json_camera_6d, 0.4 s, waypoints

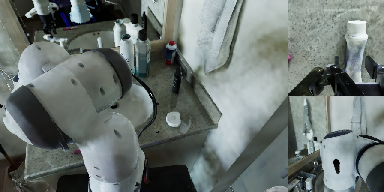R -394 161 934, -1 67 74, -72 -52 46, 47. Camera 853, 1 -66 -75
{"arm": {"position": [-0.394, 0.161, 0.934], "rotation": [-0.697, 0.530, -0.483, -0.717, -0.520, 0.464], "gripper": 0.047}}

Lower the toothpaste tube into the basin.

{"arm": {"position": [-0.398, 0.173, 0.954], "rotation": [-0.696, 0.537, -0.477, -0.718, -0.527, 0.454], "gripper": 0.048}}
